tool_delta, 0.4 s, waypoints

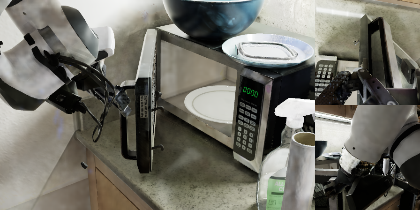R -90 417 834, 40 82 42, -72 -1 70, 55. Camera 628, 0 44 90, 100 0 0

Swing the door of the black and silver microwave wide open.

R528435439495501492499
